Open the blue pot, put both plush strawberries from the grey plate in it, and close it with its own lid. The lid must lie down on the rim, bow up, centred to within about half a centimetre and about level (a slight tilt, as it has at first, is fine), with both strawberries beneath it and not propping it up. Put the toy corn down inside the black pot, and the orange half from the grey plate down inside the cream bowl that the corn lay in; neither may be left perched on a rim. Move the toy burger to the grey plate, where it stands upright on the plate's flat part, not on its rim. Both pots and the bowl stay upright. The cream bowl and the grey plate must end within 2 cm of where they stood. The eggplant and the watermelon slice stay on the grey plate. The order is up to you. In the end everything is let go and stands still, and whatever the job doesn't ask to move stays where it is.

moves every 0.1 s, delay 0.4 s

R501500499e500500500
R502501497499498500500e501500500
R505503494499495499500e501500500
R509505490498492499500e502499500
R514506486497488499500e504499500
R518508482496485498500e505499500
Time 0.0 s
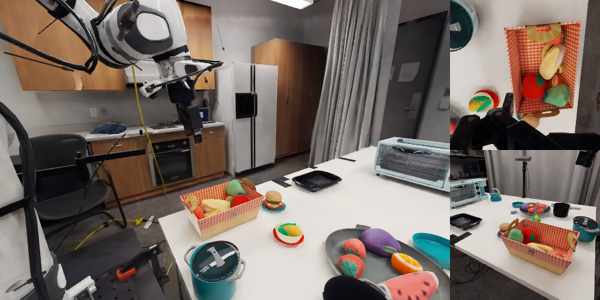C515 R476529386513598514456494590088e402427284

R521509479496483498500e506498500
R523511476495480497500e506498500
R524513473495478497500e506498500
R525515471495476497500e507498500
R524516469495474498500e507498500
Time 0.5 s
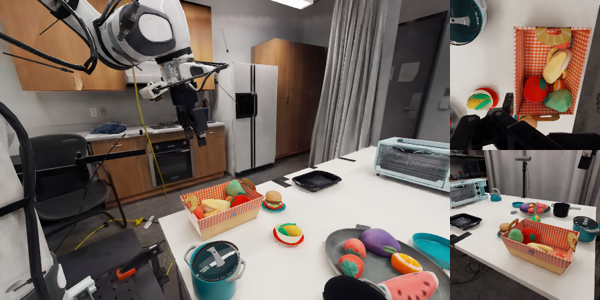C515 R478531382512599512446497584088e403426284

R523517468494472498500e508498500
R522518466494471498500e508498500
R521519466494470499500e508498499
R519520465495469499500e508498499
R518520464495468500500e508499499
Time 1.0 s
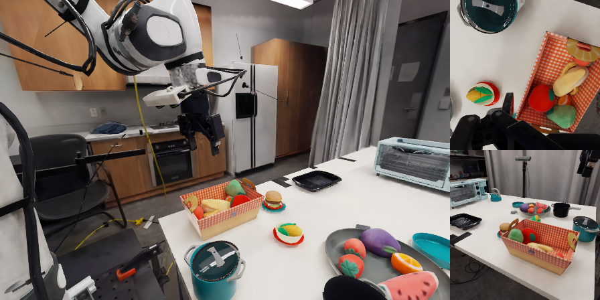C515 R485537372511599508425503566088e405426283

R516520464495468500500e507499498
R514520464496468500500e507499498
R512520466496469500500e506499497
R509520467497469501500e506499497
R507519468497470501500e505500497
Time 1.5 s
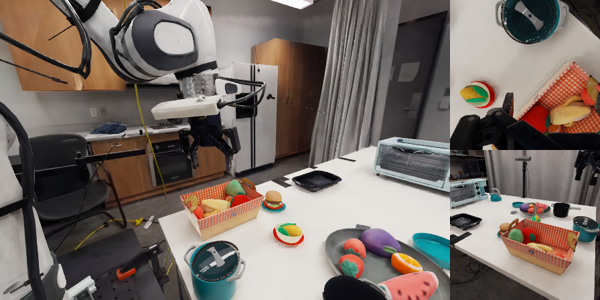C515 R490544359508600504406506532088e408425282

R506518470498471501500e505500497
R505517472499473501500e504500497
R504515474499474501500e504500497
R503514476499476501500e503500497
R503512479500479501500e503500498
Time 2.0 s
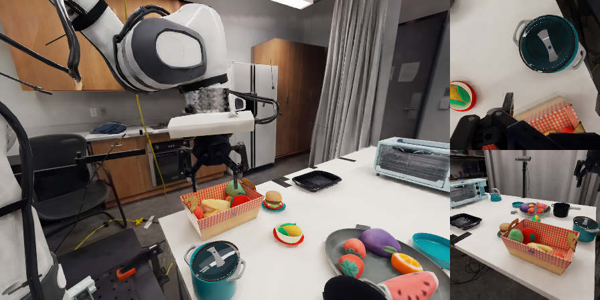C515 R492551346504600501400504494088e411425281

R503511482500482500500e503500498
R503509485501485500500e502500498
R503507488501488500500e502500499
R504505491501491499500e501500499
R505503494501495499500e501500500
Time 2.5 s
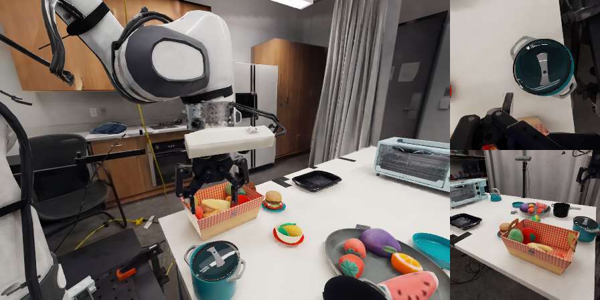C515 R492557337500600499407500464088e412425280

R505502496501497498500
R506501497
R506501497
R505500497
R504500497
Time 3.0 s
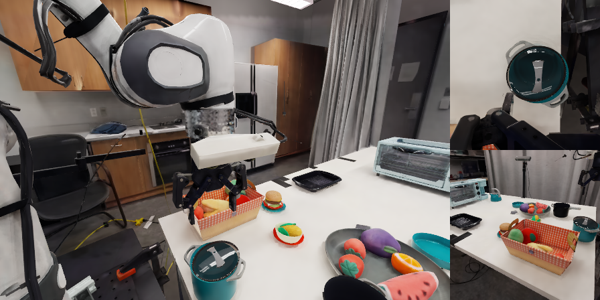C515 R491559334499600499411499454088e412425280

R503500498
hold
hold
hold
hold
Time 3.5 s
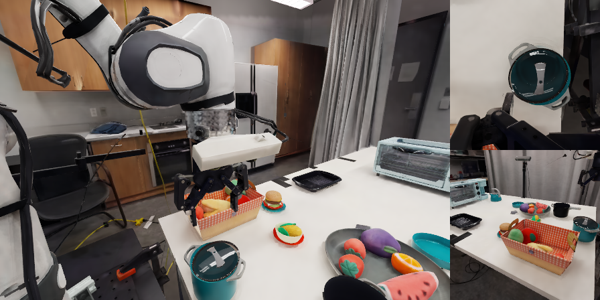C515 R492559334500600500412500453088e412425280

R498511503500500500460
R497523506499501501460
R495539509499501501460
R494551513499502502464
R493554515498503502473
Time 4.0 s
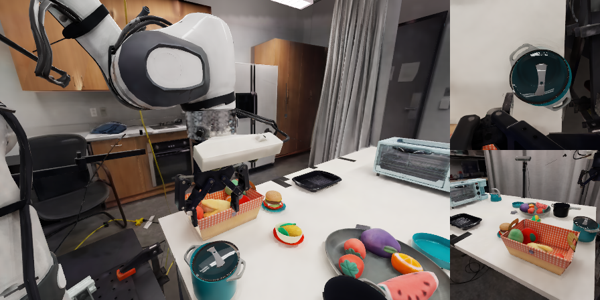C515 R493559334501600500412501452087e413425281

R493553515498504503482
R496544512498504502491
R498536509498503502500
R501526507498503501500
R503520507499503501500
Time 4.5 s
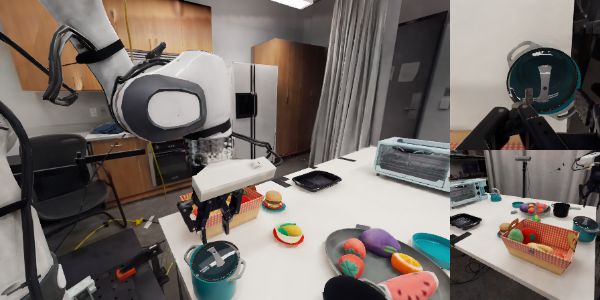C515 R491572336502600501412502452045e425423290

R504512507
R503507507
R503503507
R503501506
R502500506
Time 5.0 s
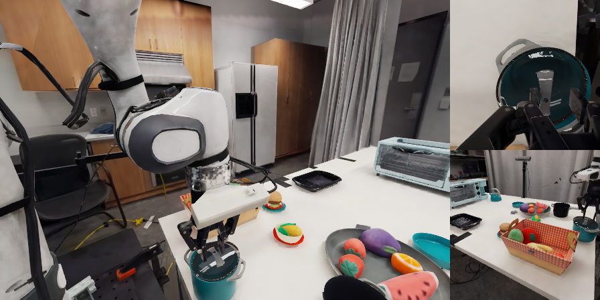C515 R490584337501600500412501453040e438424303

R502500506
R501500505
R500501503
hold
hold
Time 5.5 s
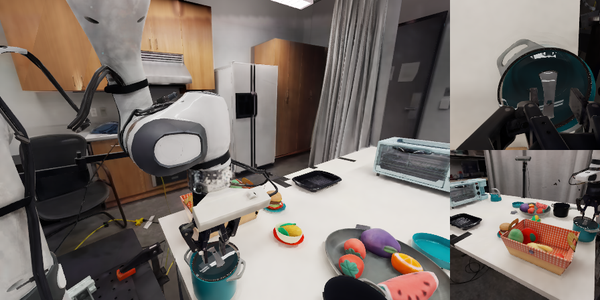C515 R490585338501600500411500454040e440424305

hold
hold
hold
hold
R500499500500500501460
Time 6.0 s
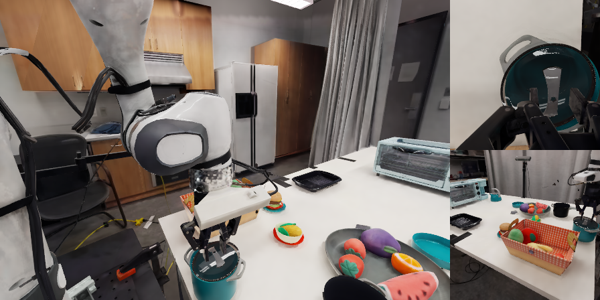C515 R491585339501600500411500455040e441424306

R500499500500500501460
R500498500500500500462
R499498500500500500472
R499499500500500500481
R499498500500500500488
R499485500500500500488
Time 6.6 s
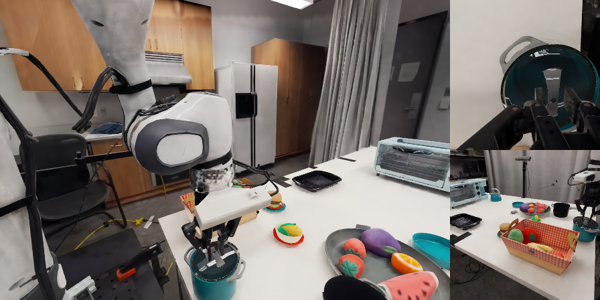C515 R491585339500600499411500455024e441424306

R499472500500500500488
R509453502
R518439503
R542448506502502498490
R561463508501502497490
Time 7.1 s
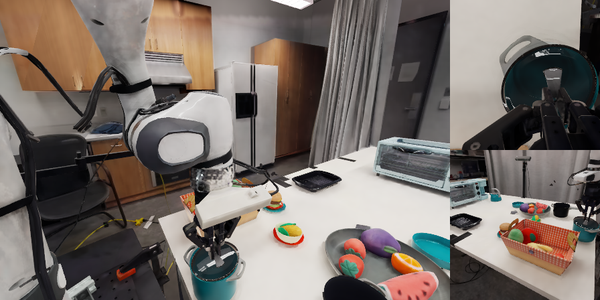C515 R490584339499600499411499454012e440424304

R576483509
R584498510
R577526510
R568549510497500502490
R545573507497499502490
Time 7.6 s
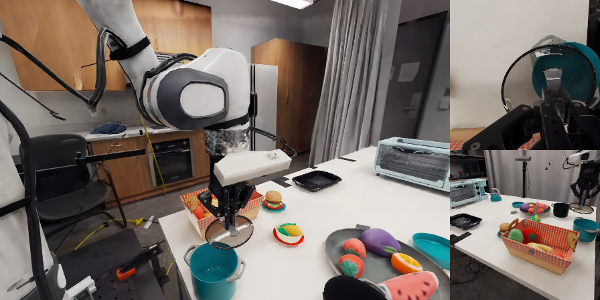C515 R502567342500600501411501454012e431423295

R529589504
R517589502
R510583501
R509565502
R509550502
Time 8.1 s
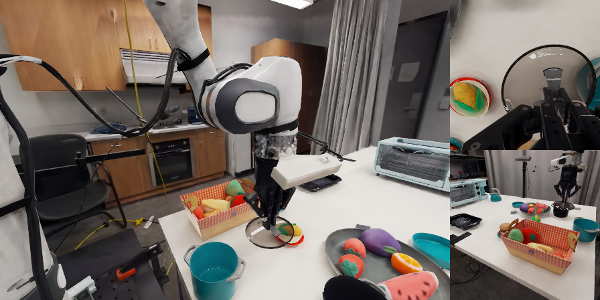C515 R523574344499600501411500455012e448427310

R509535503
R508526503
R507517503
R506511503
R505507502
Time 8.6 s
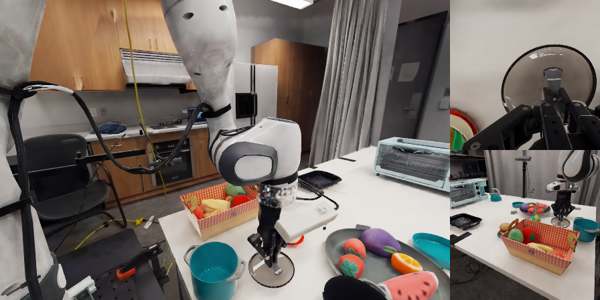C515 R525599344498600498411497454012e465439326

R504506502
R502505501
R501504500
R500504500
R500503500
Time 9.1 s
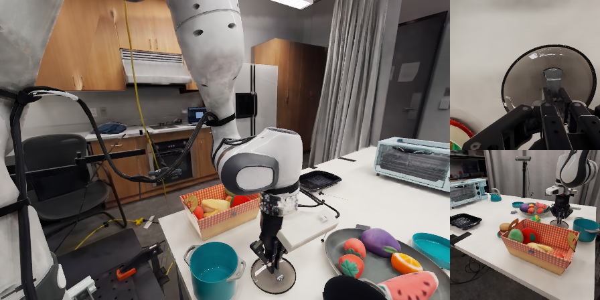C515 R526603345499600499411498454012e469443328

R499502500
hold
hold
hold
R499501500500500500522
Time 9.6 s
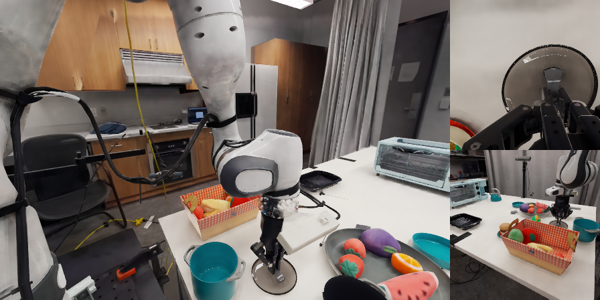C515 R527604345500600500411500454012e471443327

R499501500500500500522
R499500500500500500522
R500498500500500500513
R502481500500501500505
R502466501
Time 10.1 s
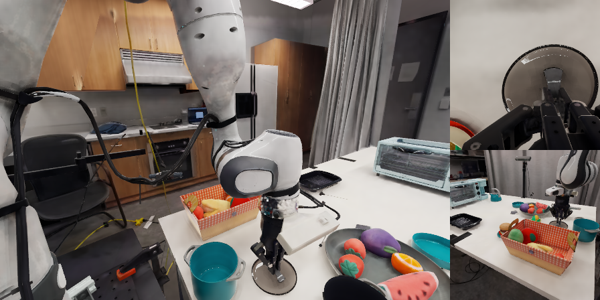C515 R527605345500600500411500454016e471443327

R502442500
R500422500
R508410498
R515405495
R533419491
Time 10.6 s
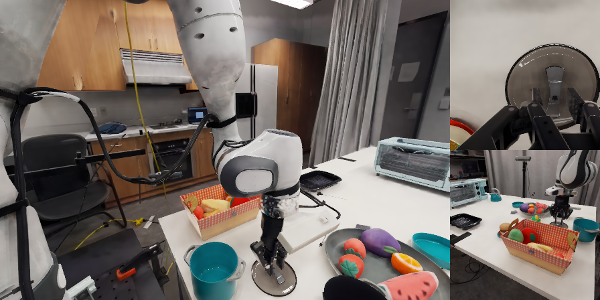C515 R528603345501600500411500454034e469442327

R550434488499503501500
R566457487498504502500
R577475485497503502500
R585488485497502502500
R589495486497502503500
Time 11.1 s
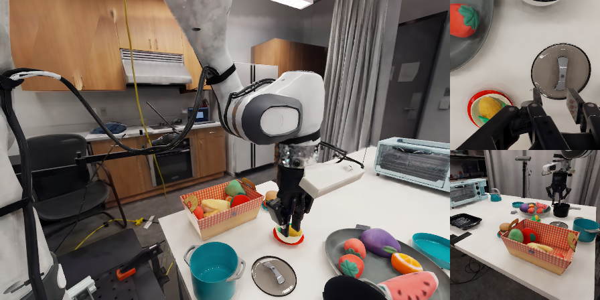C515 R538574346502600501411502454034e457432317

R586498489497502503500
R581498492497501503500
R567498495498501503500
R555497497499501503500
R534498499499500503500
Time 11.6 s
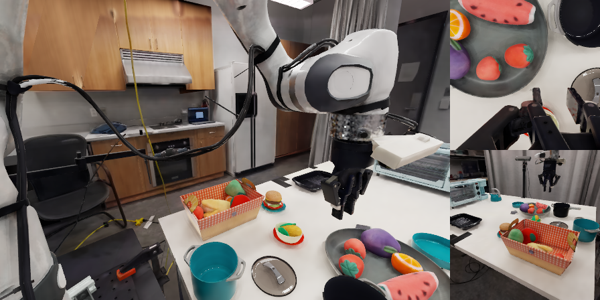C515 R566563341503600501409503458034e465436318

R519497500
R507496500
R502495500
R499494499
R499494498
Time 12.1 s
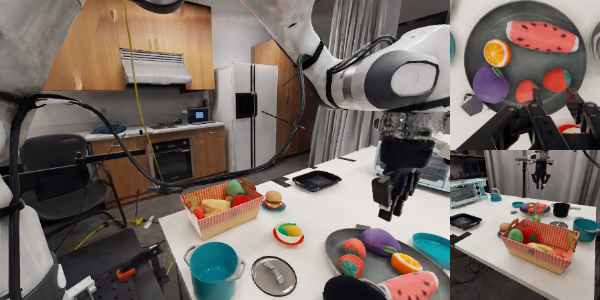C515 R588563339502600500409502459034e479448322

R499495498
R499497498
R499499498
hold
hold
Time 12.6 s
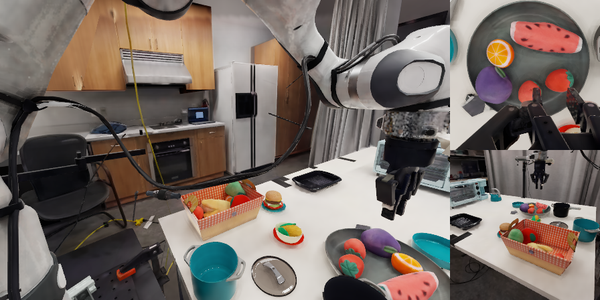C515 R589563339501600500409500459034e480449322

hold
hold
R497506501500509500535
R495512502500517500535
R491521503500530500533
R487528504499539499524
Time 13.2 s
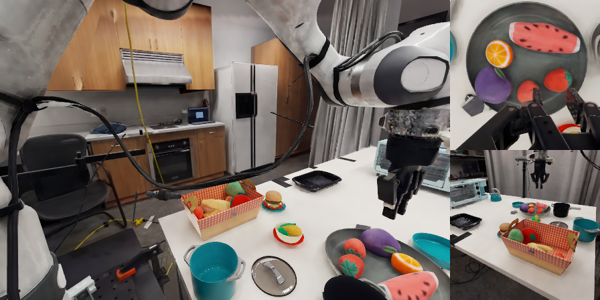C515 R589562339500600500409500459034e481449322

R486534504498546498516
R485536504498550498507
R485536504498552497500
R486536502498553497500
R486535501497553497500
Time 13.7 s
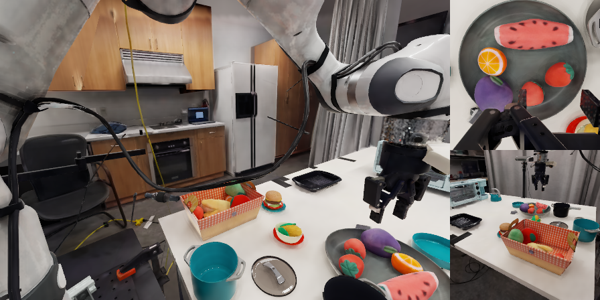C515 R586568340498600501401498485066e481451324

R486534500497554497500
R487533499497554497500
R488532499497553497500
R490531497497545497500
R493531496497537497500
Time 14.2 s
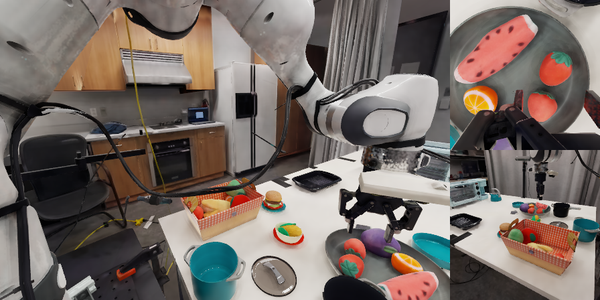C515 R580582343497600501412497547069e481454330

R497530495497524496500
R500529493497515496500
R501524493497509496500
R502520495498506497500
R503512497498504497500
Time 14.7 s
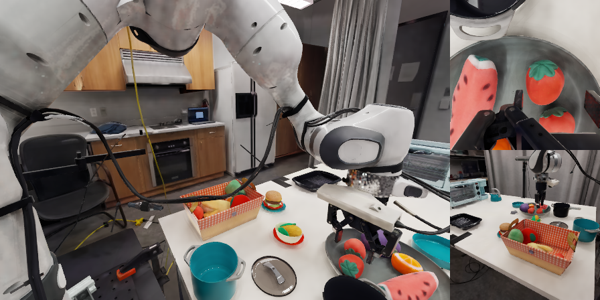C515 R575594346496600502450497587069e481460336

R505505499499503497500
R506501499499503497500
R506499500499503497500
R506499499499503497500
R505499499499503497500
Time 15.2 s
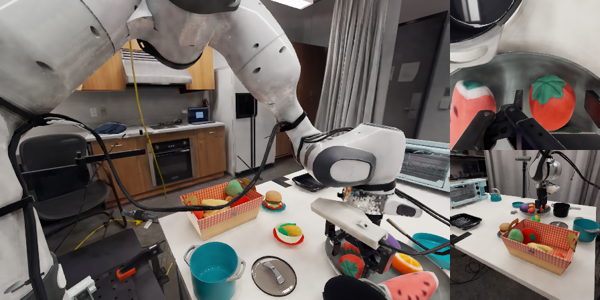C515 R574603344496600500457498590069e483464338

R504500499499503497500
R502500499
hold
hold
R498500499
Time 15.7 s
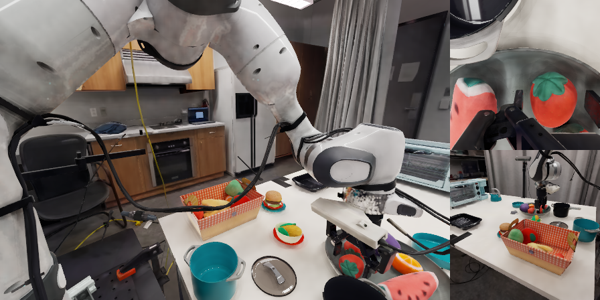C515 R575603344498600500458499591069e483464339

R498500498
R498499497
R499499497
R499498498
R499498499
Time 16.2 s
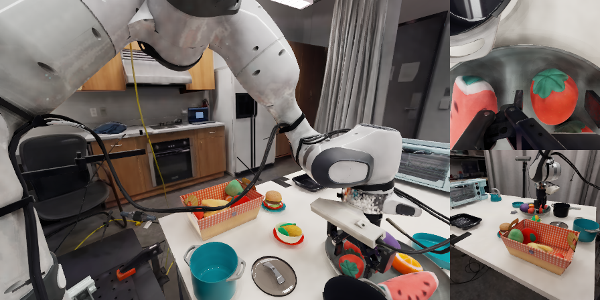C515 R576603345500600499460500591069e483465339

hold
hold
hold
hold
hold
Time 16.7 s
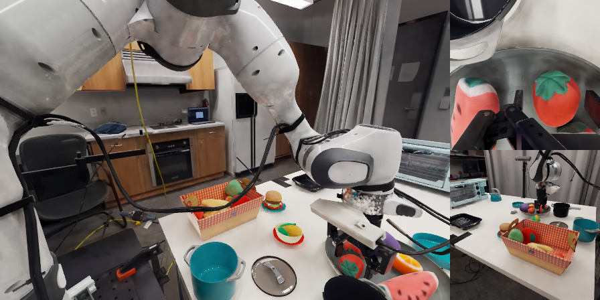C515 R575603344500600499460501592069e483465339

R500499500500499500460
R500499500500499500460
R499498500500499500460
R500498500500499500460
R499498500500499500460
R499499500500499500460
R499484500500499501460
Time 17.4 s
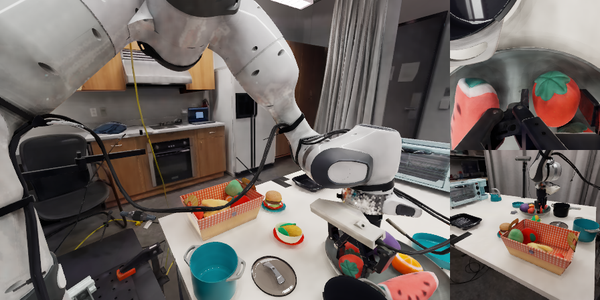C515 R575603344500600499460501592053e483465339

R500470500500499500460
R492448499
R481432498
R452441496
R426456495501502503490
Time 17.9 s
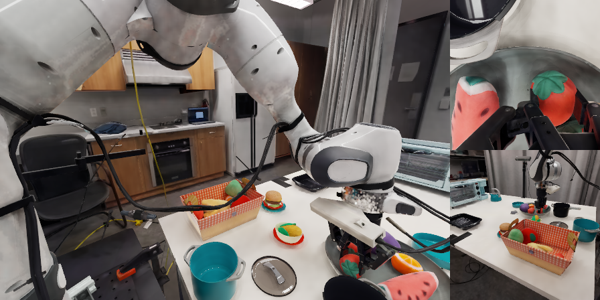C515 R576601344500600499460501591040e482463339

R406474493501502504490
R398485491
R398489490
R399488491
R401485492
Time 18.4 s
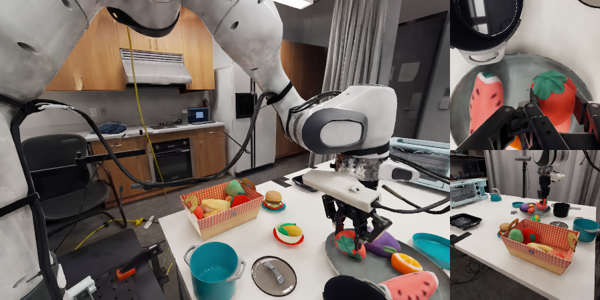C515 R566583343501600499458501591040e470448335

R403483493
R404483495503502499490
R405483497505502499490
R411483499506502499490
R418482501507503499490
